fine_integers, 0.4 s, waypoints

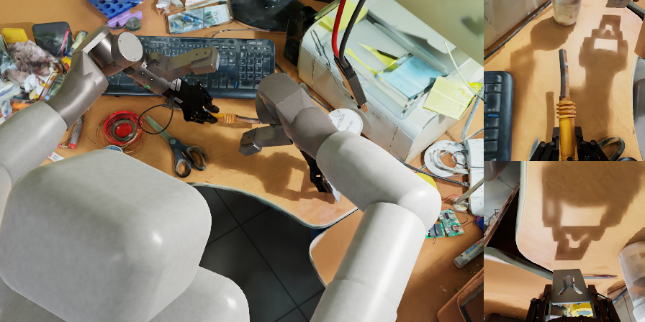R 496 -129 60, 7 -43 -90, 99 15 1, 47. L 536 153 69, 20 -64 -74, -96 -29 0, 19. Camera -113 -193 1168, 45 19 -87, 39 -92 0
49592,-12907,5993,18049,21026,-4018,4747,53622,15330,6909,20868,-15435,8014,1895

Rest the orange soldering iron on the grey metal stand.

49525,-12454,4643,18048,20998,-4044,4398,53609,15336,6897,20876,-15433,8010,652
